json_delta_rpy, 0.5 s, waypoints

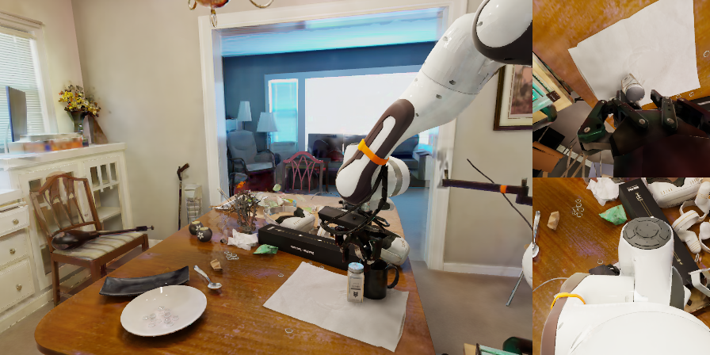R 378 -299 112, 0 0 -100, 91 -42 1, 68. Camera 225 542 535, 45 -87 -20, -89 -46 -1

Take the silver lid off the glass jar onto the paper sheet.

{"arm": {"position": {"x": -0.3, "y": 0.4, "z": 0.6}, "rotation": {"roll": 0.0, "pitch": -0.1, "yaw": -0.1}, "grip": 0.32}}
